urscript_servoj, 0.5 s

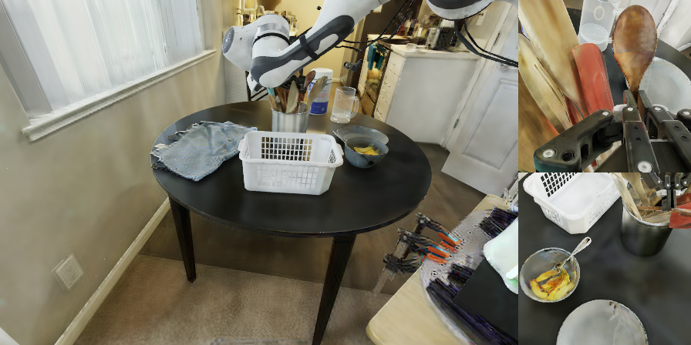R joints 8 47 11 -71 -63 88 -70, 711 -35 209, -1 -87 -49, -97 -12 23, 8. Camera 67 640 449, 67 -50 -55, -59 -80 2
servoj([0.1444, 0.8270, 0.1923, -1.2413, -1.1004, 1.5351, -1.2131])
rq_move(232)

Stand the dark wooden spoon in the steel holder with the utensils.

servoj([0.1539, 0.8643, 0.1948, -1.1889, -1.0736, 1.4965, -1.2049])
rq_move(254)
